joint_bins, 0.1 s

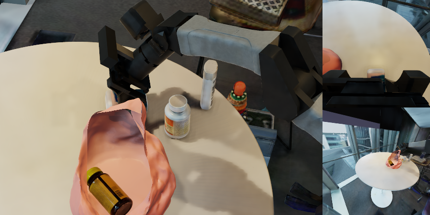R joints -17 156 140 -41 -29 -40, 604 -128 37, 60 31 -73, 51 -86 5, 53. Camera 240 508 818, 26 -62 -74, -92 -39 0

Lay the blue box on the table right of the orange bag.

128 128 128 128 128 128 45
